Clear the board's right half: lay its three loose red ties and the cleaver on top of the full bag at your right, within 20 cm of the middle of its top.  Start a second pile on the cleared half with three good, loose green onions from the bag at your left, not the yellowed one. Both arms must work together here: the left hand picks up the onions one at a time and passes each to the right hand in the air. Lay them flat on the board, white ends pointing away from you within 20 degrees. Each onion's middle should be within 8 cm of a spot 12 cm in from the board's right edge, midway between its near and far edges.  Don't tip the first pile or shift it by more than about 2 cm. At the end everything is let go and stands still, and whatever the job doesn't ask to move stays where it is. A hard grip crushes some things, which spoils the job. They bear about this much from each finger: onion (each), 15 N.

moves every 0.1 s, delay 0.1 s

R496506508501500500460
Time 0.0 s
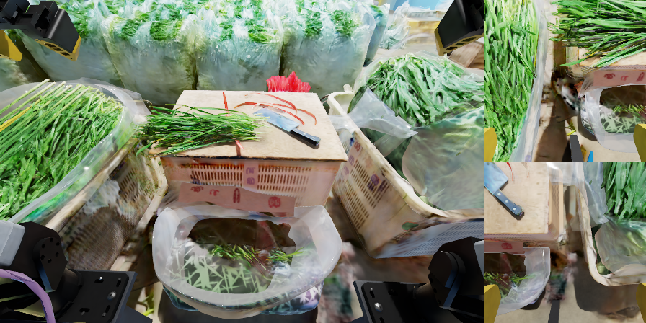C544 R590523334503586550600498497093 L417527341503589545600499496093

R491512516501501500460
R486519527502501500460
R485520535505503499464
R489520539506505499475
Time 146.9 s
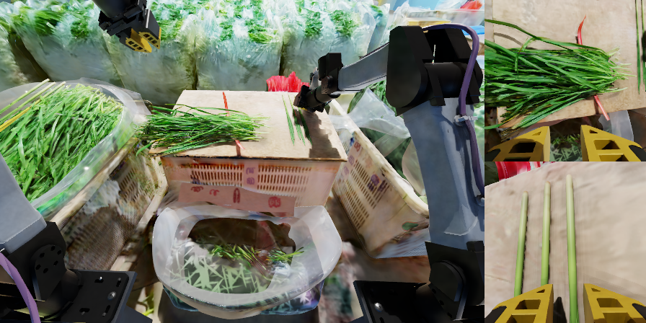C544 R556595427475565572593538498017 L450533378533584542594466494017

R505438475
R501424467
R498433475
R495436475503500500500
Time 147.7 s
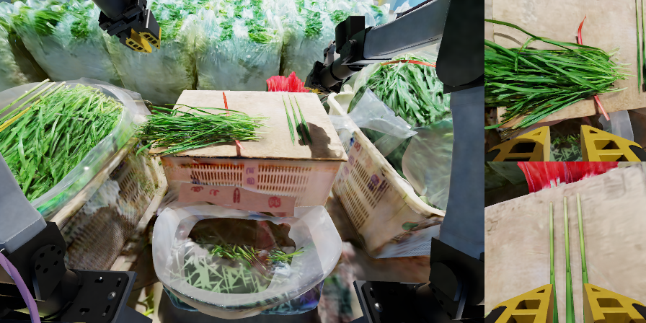C544 R559569414477566572593537496017 L450533378533584542594466494017

R491473484
R490483488
R490488489
R491486490
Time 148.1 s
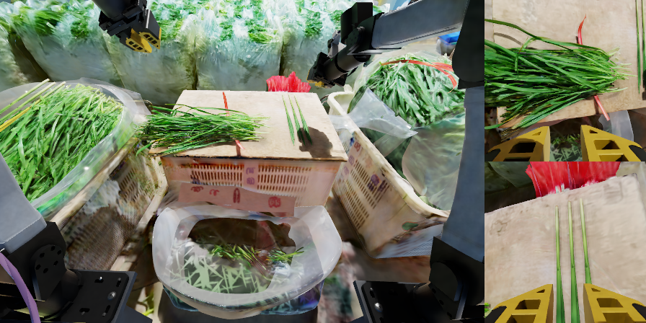C544 R559566413477566572593537495017 L450533378533584542594466494017

R491486490
R492485492
R495484495
R499489499
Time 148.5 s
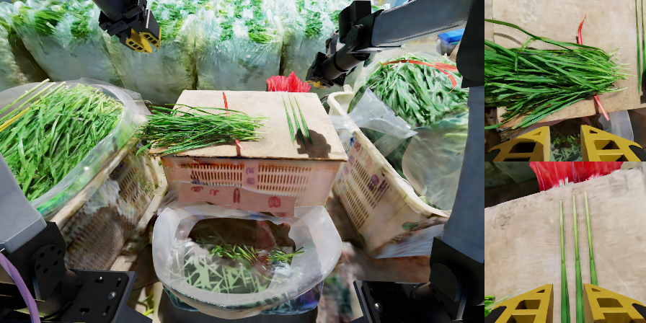C544 R556563410476566571593537497017 L450533378533584542594466494017

R501497500
R501503500
R501504500
R501503501
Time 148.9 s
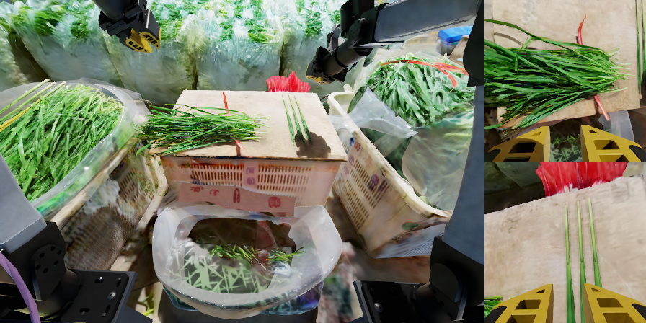C544 R556562410476565572593537497017 L450533378533584542594466494017

R501503501
R501503501
R501503501
R501503501
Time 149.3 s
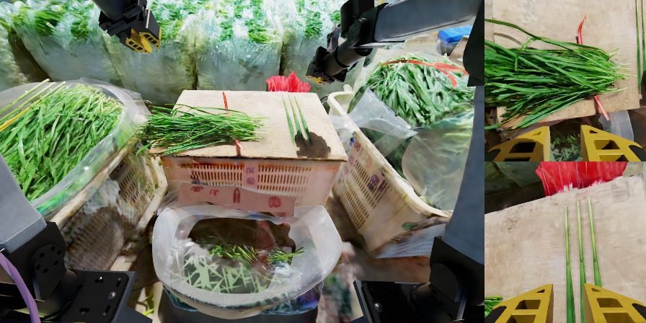C544 R556562410476565572593537496017 L450533378533584542594466494017

R501503501
R501503501
R500503501
R500502501
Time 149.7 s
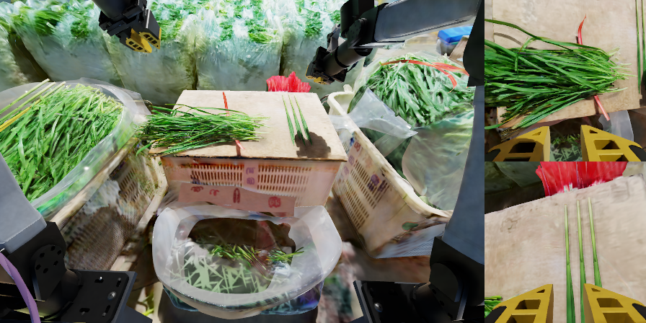C544 R556562410476565572593537496017 L450533378533584542594466494017

R500502500
R500502500
R500502501
R500502500
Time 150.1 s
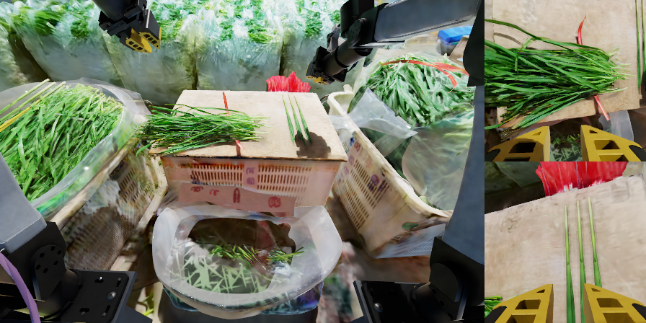C544 R556562410476565572593537496017 L450533378533584542594466494017

R500502501
R500502500
R500502500
R500502500
done
